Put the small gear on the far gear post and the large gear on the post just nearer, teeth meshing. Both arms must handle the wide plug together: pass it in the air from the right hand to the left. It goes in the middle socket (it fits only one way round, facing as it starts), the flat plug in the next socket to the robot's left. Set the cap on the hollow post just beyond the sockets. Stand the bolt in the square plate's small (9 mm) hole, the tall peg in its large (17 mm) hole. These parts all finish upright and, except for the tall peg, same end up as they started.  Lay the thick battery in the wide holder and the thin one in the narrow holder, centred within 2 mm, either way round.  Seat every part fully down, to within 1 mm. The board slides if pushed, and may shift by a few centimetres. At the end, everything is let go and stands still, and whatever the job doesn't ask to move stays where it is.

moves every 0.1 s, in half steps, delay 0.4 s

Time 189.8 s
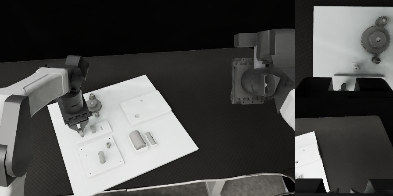C546 R554625369494565576600501506023 L445672377484595527589502545007

hold
hold
hold
hold
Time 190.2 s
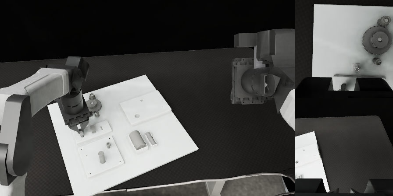C546 R554625369494565576600501506023 L445673377484595526588502547007

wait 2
L502502500
L504502502
L504502504
L504502506
L505504508
L505504510
L505504510
L505502510
L505502510
L505502510
L505504508
L505504508
L505502508
L505502508
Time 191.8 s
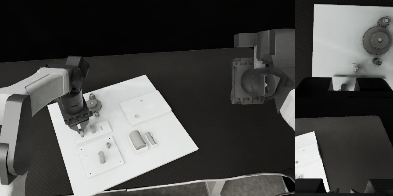C546 R554625369494565576600501506023 L445673377484595526588502547007

L505502508
L505502508
L505502508
L506504506
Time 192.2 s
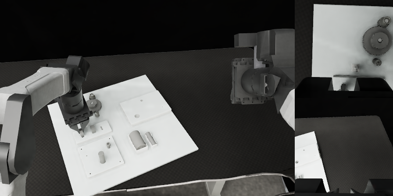C546 R554625369494565576600501506023 L445673377484595525588503547007

L505502508
L505502508
L503502508
L503502508
L503502508
L505502508
L505502508
L505502510
L505502510
L505502512
L505502512
L505502512
L505502512
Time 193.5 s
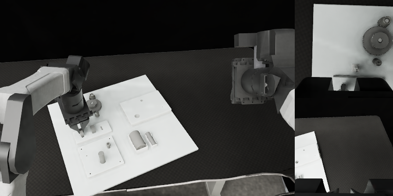C546 R554625369494565576600501506023 L445673377484596525588503547007

L505502512
L503502512
L503502512
L505502512
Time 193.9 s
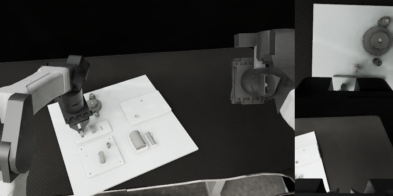C546 R554625369494565576600501506023 L445673377484596524588503547007

L505502512
L505502512
L505502512
L505502512
L505502512
L503502512
L503502512
L502492502500500500493
L499482492496502502493
L498468500502504500493
L495456508508506501493
L497458508510506501493
L500462506510506501493
L502466504510506501493
L504472502508506501493
L504476498508506501493
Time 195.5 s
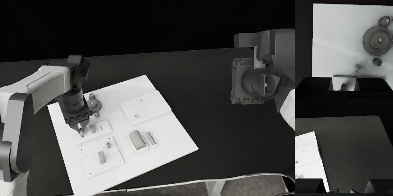C546 R554625369494565576600501506023 L445673377484596523588504547007

L504478498508506501493
L502478498508506501493
L500478498508504501493
L500478500508504501493
L500478498508506501493
L500478498508506501493
L502478500506504500493
L502478500
L502480500
L500480500
L502484500
L502490498
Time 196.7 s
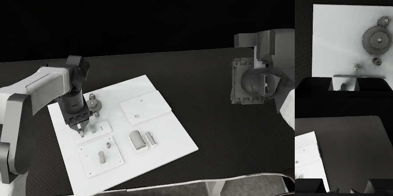C546 R554625369494565576600501506023 L445673377484595525589503546007

hold
hold
hold
hold
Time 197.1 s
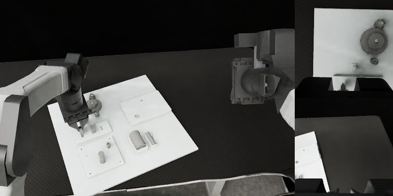C546 R554625369494565576600501506023 L445670377484595527589502546007

hold
L498506494496498500493
L499510492494496500493
L498512494494496500493
L498514494494496500493
L500516496494496500493
L500520496494496500493
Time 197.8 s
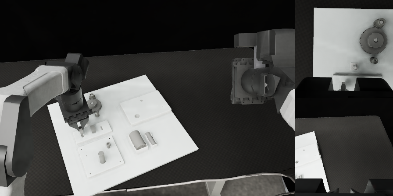C546 R554625369494565576600501506023 L445670377484595527589502545007

L500522496494496500493
L500520498494496500493
L500522498494496500493
L500520498494496500493
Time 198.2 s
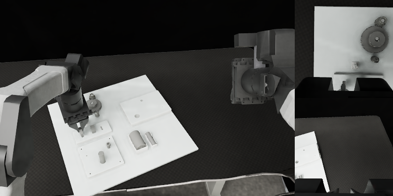C546 R554625369494565576600501506023 L445670376484595526589503545007

L500520498494496500493
L500520498494496500493
L500520498496496500493
L500518500
L500512500
L500506502
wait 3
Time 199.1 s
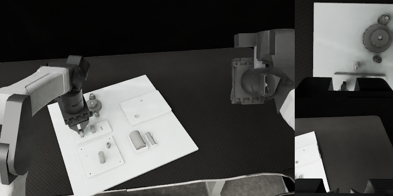C546 R554625369494565576600501506023 L445672376484596524589504546007

hold
L500502502
L500502502
L500504502
L502504502
L504504504
L504504506
L505504508
L505504508
L507504511
L505504508
L506504506
L504504504
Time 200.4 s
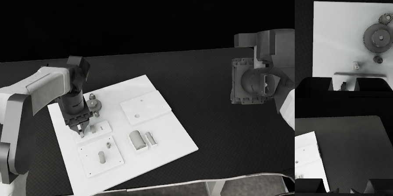C546 R554625369494565576600501506023 L445673376484596523588504547007

L504502504
L504502504
L504504504
L502502502
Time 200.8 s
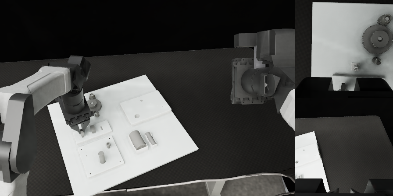C546 R554625369494565576600501506023 L446673377484596523588504547007

L502502502
L502502502
L502502502
L502502502
L502502502
L502502502
L502502502
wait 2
L502502504
L502502504
L500502506
L499502508
L497502510
L495502512
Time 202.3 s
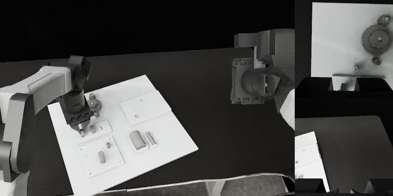C546 R554625369494565576600501506023 L446673377483596523588504547007

L497502512
L497502512
L497502512
L497502512
